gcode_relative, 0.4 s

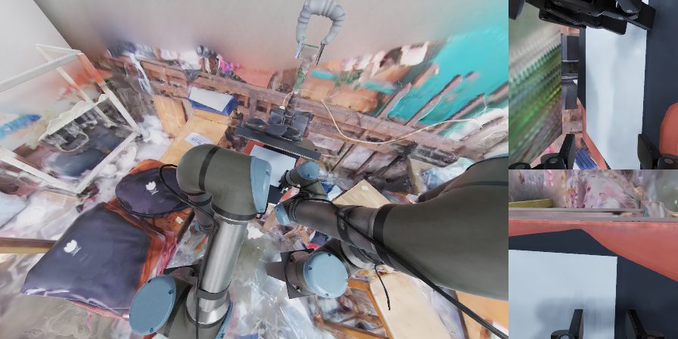R 413 -235 21, 28 10 -96, -86 47 -20, 40. L 418 -104 76, 83 -44 -34, -30 16 -94, 58. Camera 53 5 747, 55 -12 -83, -12 -99 7

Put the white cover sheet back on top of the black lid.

T1 G91 G1 X-0.5 Y0.5 Z-3.6 A-0.5 B-0.1 C0.5 S28.1
T2 G91 G1 X0.0 Y0.0 Z0.0 A0.0 B0.0 C0.0 S40.5
